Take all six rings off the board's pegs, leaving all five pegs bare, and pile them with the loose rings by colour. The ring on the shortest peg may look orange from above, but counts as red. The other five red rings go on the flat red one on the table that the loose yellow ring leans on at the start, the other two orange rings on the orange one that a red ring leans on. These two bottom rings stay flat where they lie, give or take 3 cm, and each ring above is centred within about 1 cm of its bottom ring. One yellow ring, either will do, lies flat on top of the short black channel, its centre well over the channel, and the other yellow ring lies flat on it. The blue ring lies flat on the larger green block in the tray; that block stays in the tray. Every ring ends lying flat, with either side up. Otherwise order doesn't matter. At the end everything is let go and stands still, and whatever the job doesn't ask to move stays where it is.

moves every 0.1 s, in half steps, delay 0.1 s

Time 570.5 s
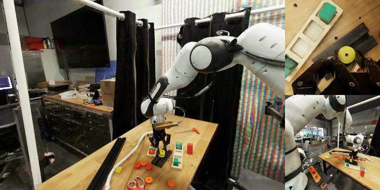C513 R525633431510595470406500467036e565496369

R498494502
R498492502
R498492500
R500494500
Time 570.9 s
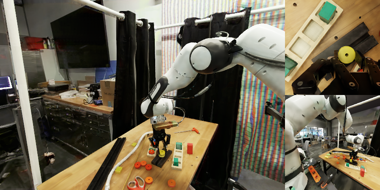C513 R525633431510595469406499467036e565497369

hold
hold
hold
hold
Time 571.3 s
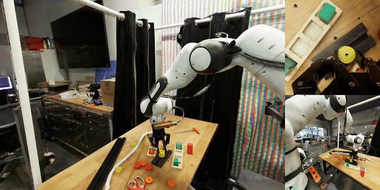C513 R525632431511594467406499467036e565497370

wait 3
R502504504
R500510504
R500512504
R500512504
R500510504
